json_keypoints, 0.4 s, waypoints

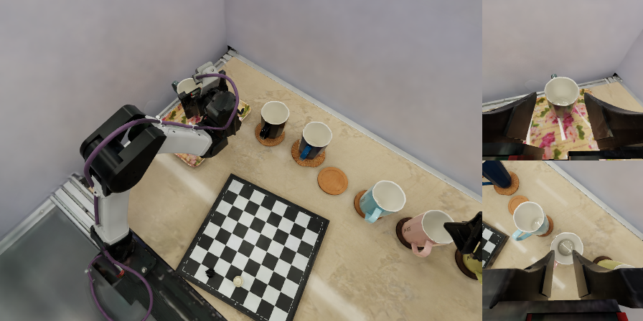R 519 -298 189, 59 54 -60, 67 -74 -1, 33. L 452 425 155, 26 97 0, 97 -26 2, 88. Camera 142 -1 762, 32 27 -91, 62 -78 -1
{"right": {"points": [448.0, -362.5, 261.4, 500.8, -278.3, 188.9, 536.6, -317.9, 188.6]}, "left": {"points": [421.1, 309.2, 155.5, 504.4, 411.0, 156.3, 400.2, 439.1, 154.0]}}

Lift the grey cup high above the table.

{"right": {"points": [448.1, -362.4, 261.4, 500.4, -277.9, 188.8, 536.9, -318.3, 188.5]}, "left": {"points": [427.1, 323.3, 86.4, 510.9, 424.9, 85.7, 406.1, 453.4, 85.6]}}
